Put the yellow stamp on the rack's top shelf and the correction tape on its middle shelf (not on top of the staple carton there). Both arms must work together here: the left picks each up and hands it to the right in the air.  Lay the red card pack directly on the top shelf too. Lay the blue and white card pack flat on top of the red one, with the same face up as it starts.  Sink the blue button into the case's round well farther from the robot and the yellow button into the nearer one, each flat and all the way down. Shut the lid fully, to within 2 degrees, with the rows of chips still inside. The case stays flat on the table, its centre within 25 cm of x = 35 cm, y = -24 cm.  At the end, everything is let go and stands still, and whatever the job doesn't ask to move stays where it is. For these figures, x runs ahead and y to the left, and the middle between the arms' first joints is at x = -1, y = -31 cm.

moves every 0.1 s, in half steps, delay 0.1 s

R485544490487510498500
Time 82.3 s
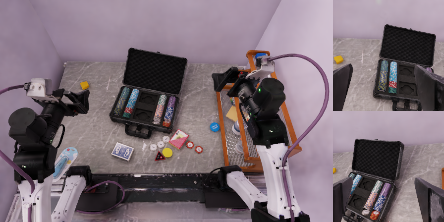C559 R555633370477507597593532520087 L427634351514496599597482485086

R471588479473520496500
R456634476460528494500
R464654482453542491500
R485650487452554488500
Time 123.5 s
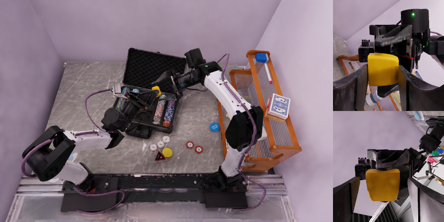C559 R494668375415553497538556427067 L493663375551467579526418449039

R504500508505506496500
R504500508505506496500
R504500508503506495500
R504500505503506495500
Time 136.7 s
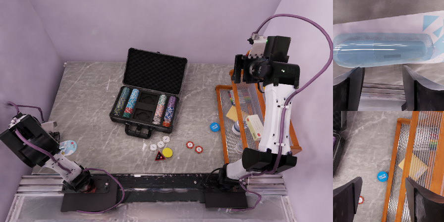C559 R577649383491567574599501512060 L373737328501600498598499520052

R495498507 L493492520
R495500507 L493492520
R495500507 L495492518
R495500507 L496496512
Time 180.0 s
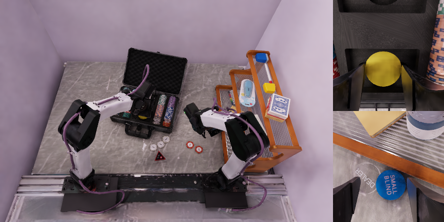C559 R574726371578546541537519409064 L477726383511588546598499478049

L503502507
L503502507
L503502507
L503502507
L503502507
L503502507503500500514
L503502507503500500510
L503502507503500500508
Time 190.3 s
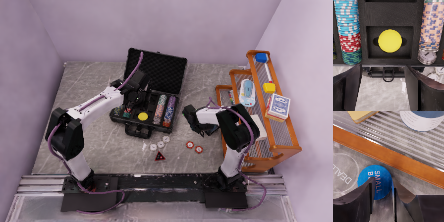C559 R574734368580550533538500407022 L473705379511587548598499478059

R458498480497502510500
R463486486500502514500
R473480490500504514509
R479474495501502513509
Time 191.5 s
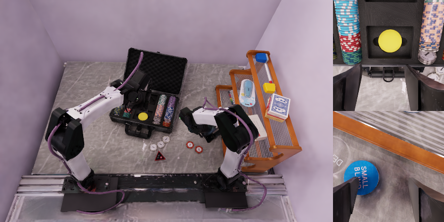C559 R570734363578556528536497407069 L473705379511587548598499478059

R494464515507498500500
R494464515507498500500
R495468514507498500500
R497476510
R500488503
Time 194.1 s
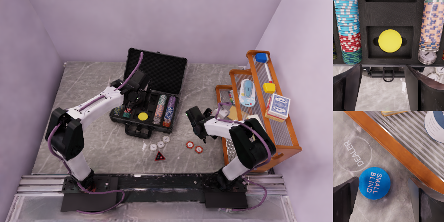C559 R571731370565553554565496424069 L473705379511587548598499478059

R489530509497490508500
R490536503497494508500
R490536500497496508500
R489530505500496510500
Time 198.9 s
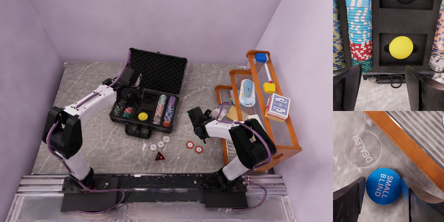C559 R568731372558557558570501428049 L465709386518587545598489482062

R482354514502494494490 L479440623534528428504
R450396519491482491490 L482444619534530428507
R421436525484472488490 L478448617532532430500
R389464536480460491490 L476440618535532429507
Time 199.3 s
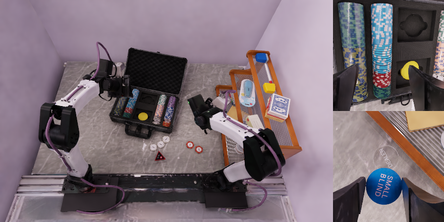C559 R563713377554557562572507431049 L455708401543575550590463479071

R374478546480454491490 L472428620538530429500
R367474553483452493490 L470422616541530428506
R362466559488450496490 L466422611541530428500
R358462562490450497490 L465422605538528429507
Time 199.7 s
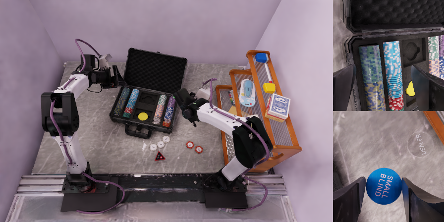C559 R543713383540564565585500447049 L447708419565554553574440471078

R358464562490448497490 L464422599536526432505
R357466560490448497490 L471428592533526440506
R357466560490446497490 L480434587531524446500
R356466558491446499490 L493446579527522458500
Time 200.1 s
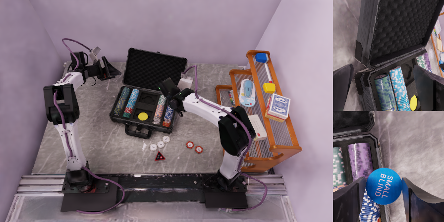C559 R521711393523570568595501468049 L440706436579528555553424462085

R358466556491446499490 L501458574525520468500
R370478548492454497490 L514470571519516479500
R384490543491460496490 L524478571519514487500
R404510532490472493490 L534486566516512492500
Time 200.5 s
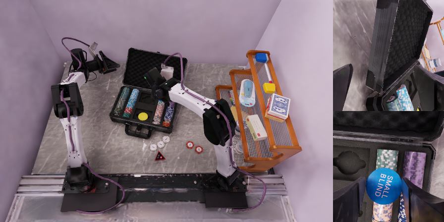C559 R500710403505574567599503489049 L439707450584512554540420456086

R420524527490480493490 L543494564512512494500
R431528522492488494490 L534490539508510496500
R436526518493492493490 L517486517504508498500
R455504512497494493490 L502484497
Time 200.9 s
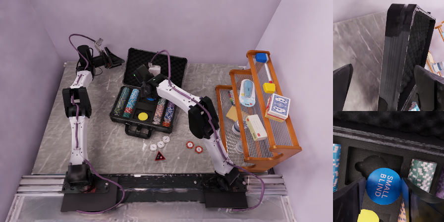C559 R487718408500579561600502497049 L445710460586508551537422450086

R475488504501496496490 L495474497
R496476495 L495474497506504499500
R499464502508500499490 L495478497506504499500
R497460508510500500490 L495476497506504499500
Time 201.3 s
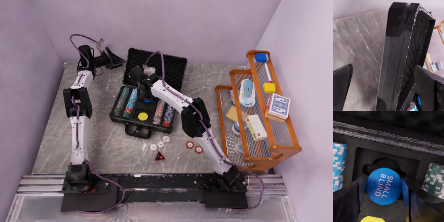C559 R483723408500582557600500500049 L445710460586508551536421451086

R494460508512500501490 L495480497506504499500
R496460509512500501490 L495486497
R496464509510500500490 L495494497
R497468508510500500490 L498496499
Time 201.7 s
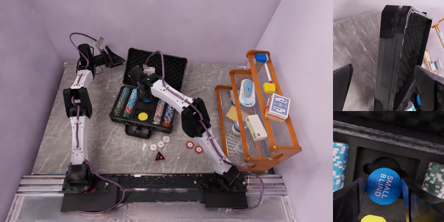C559 R482722408500582557600500500049 L445708459587507549535422449086

R499472509507500500490
R504484505
R505488503
R503490502
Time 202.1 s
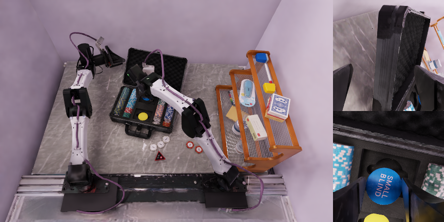C559 R482719408500580560600500499049 L446707459587507548535422448086

R503494500
R503494500
R503494500
R502496501
hold
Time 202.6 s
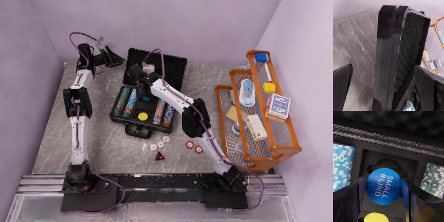C559 R482717409500579561600500500049 L446707459587507548535422448086

R501504498
R500506500
R500506500
R500506500
R498506499
R503520500
R504538501
R506552502
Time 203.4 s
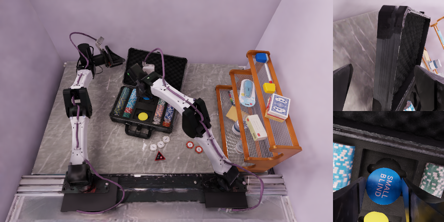C559 R482719408500580560600500500049 L446707459587507548535422448086

R502554504498500499490
R499546509
R496536512
R500536510
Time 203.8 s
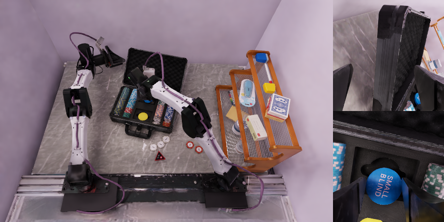C559 R483723408501580560600499500049 L446707459587507548535422448086

R501530513
R497522518500500503490
R495518521
R495520524
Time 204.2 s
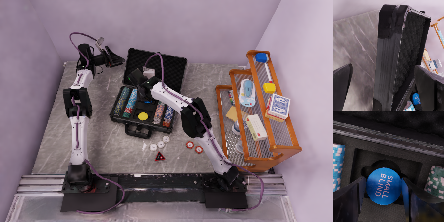C559 R483725408501580560600499500049 L446707459587507548535422448086

R496522527
R502534521
R505542518
R505550511495500497490
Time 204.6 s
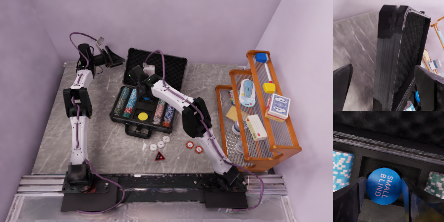C559 R482721412499578563600502500049 L446707459587507548535422448086

R504550505492500497490
R503550502492500497490
R503550502492500497490
R503550502492500497490
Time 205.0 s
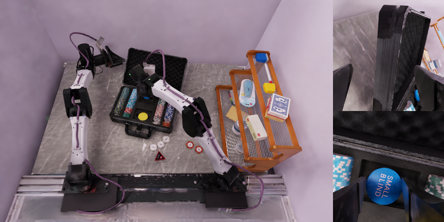C559 R482721412499578563600502500049 L446707459587507548535422448086

R503548502492500497490
R502536501
R497516500
R498510499
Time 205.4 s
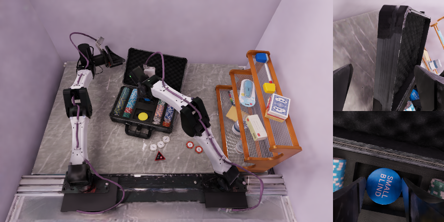C559 R483725412500579561600500500049 L446707459587507548535422448086

R498510499
R500510497
R500510497
R500508497
R500508497
R501508496
R502508497
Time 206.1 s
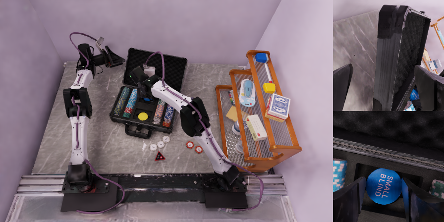C559 R482726413500579561600501500049 L446707459587507548535422448086

R502508497
R502508497
R503500492
R505490489
R505492482
R506494475
R505498472
R505498472
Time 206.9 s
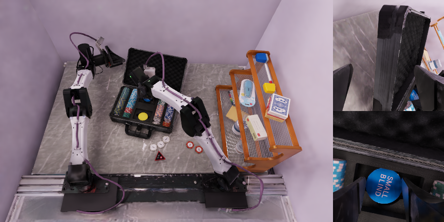C559 R482726413499579562600502500049 L446707459587507548535422448086

R510510473496500495490
R513520475495500494490
R513526475493500493490
R507520483493500493490
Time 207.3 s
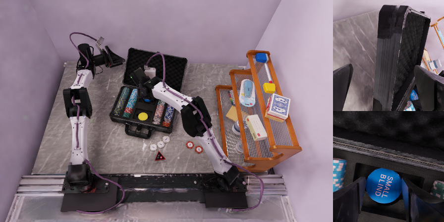C559 R482726412497578563600503500049 L446707459587507548535422448086

R504514491495500494490
R505514493495500494490
R502514497495500494490
R502512497495500494490
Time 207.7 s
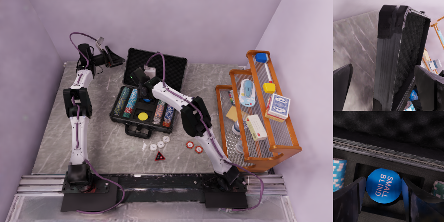C559 R482726413498578562600502500049 L446707459587507548535422448086

R504510498496500495490
R504510498
R504510498
R504510498
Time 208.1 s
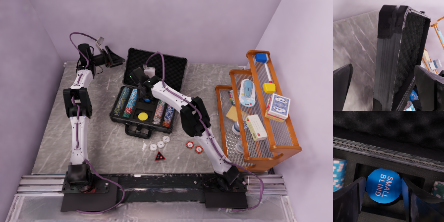C559 R482727413498579561600501501049 L446707459587507548535422448086

R504510498
R504510498
R504508498
R504508498
R504508498
R504510498
R504510498
R504508498
R504508498
R504508498
R503514500494500498490
R502518501491502499490
R502512501491502499490
R503508502493502500490
R508494499500502500490
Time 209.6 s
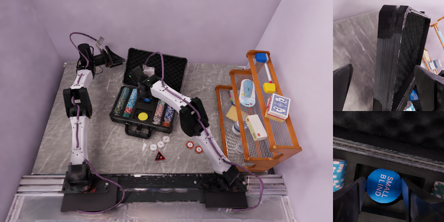C559 R482727413500580560600500501049 L446707459587507548535422448086

R511482495507502500490
R511478495517502500490
R509474494526504501490
R509472494536504498490
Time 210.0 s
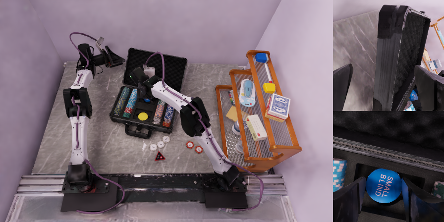C559 R482726413498578563600503501049 L446707459587507548535422448086

R511468495540506496490
R510468500541506494490
R509468501542508493490
R509468501531506495490
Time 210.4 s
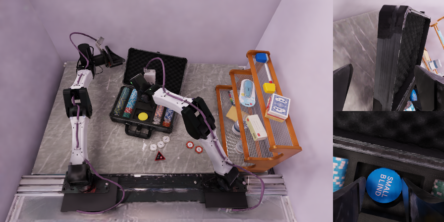C559 R482726412498567574600503500049 L446707459587507548535422448086

R509468501522506496490
R507470500513502499490
R506470499508502499490
R504470498508502499490
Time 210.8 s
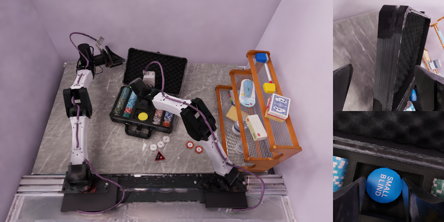C559 R482726412500561579600501499049 L446707459587507548535422448086

R506470499508502499490
R506472499508502499490
R506472502506502499490
R504472501
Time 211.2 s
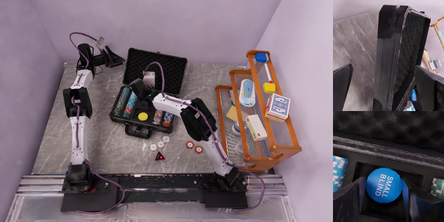C559 R483726412500560580600501499049 L446707459587507548535422448086

R503472500
R502472501
R500474503
R498474503
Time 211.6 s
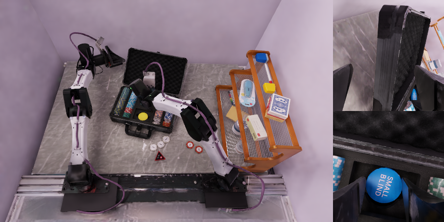C559 R484725412502560580600498499049 L446707459587507548535422448086

R494476505504500505490
R492480504504500505490
R493486507
R494492505
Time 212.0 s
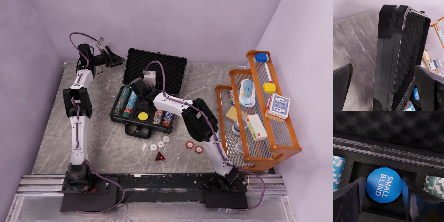C559 R484723412502560580600499498049 L446707459587507548535422448086

R494494505
R492496504
R492496504
R495498504
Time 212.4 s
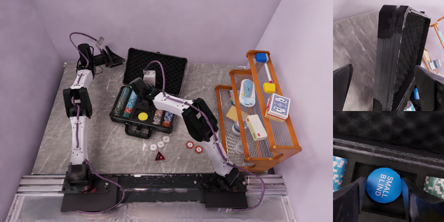C559 R484723412502559581600499498049 L446707459587507548535422448086

hold
R499504502
R497504500
R497504500
R499504502
R499504502
R500504500
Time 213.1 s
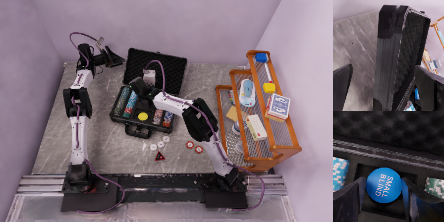C559 R483722412501559581600500498049 L446707459587507548535422448086

R498504499
R500504500
R503512495504504498490
R504518491510508497490
R505526489513512495490
R509536484515514493490
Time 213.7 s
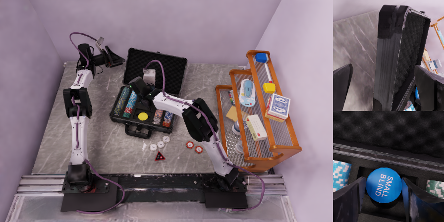C559 R483721413502556583600501497049 L446707459587507548535422448086

R508532486511512495490
R508536489506510495490
R512540494503508495490
R515542493499506494490
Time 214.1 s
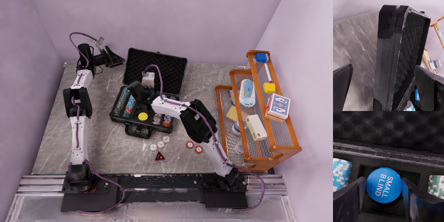C559 R482722412505550586600501493049 L446707459587507548535422448086

R510542493499504494490
R507538493498504496490
R506538492
R509540491496502495490
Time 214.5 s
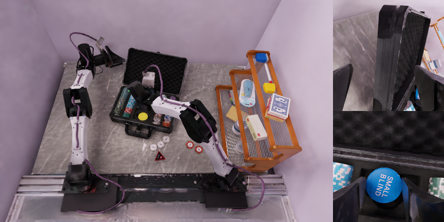C559 R482721413506548587600503492049 L446707459587507548535422448086

R510542490496502495490
R508542489495502494490
R511544488495502494490
R511544488493502493490
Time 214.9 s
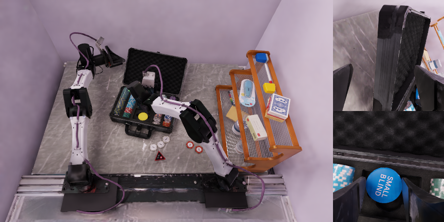C559 R482721413505548588600504492049 L446707459587507548535422448086

R511542488493502493490
R507534490495502494490
R506522492
R505512493
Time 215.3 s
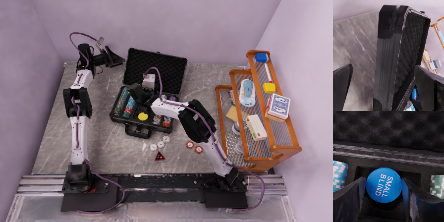C559 R483725412507549587600502491049 L446707459587507548535422448086

R505510496
R503506500
R503506500
R503504500
R503504500
R503504500
R503506500
R501504498
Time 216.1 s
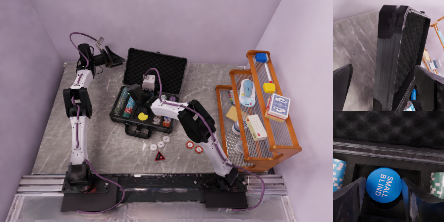C559 R483725412508549587600501491049 L446707459587507548535422448086

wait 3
R499510494
R500516493497498498490
R500516493
R500510490
R499504487498498499490
R500504483
R499504480
R498506479
R496508478
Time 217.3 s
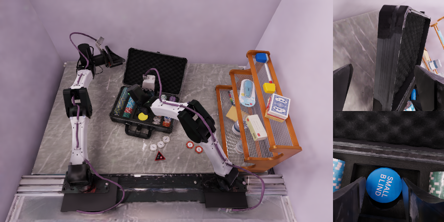C559 R483725412509548587600500490049 L446707459587507548535422448086

R495508479
R495508479
R497508480
R497508480
